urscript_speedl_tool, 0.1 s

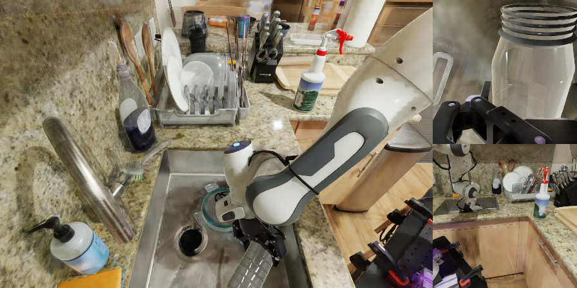R 134 638 205, 24 88 -41, 72 -44 -53, 88. Camera 673, 1 69 72, 100 -1 0

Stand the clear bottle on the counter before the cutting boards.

speedl(in_tool([0.001, 0.002, 0.005, 0.00, 0.00, 0.00]), a=5)
rq_move(1)
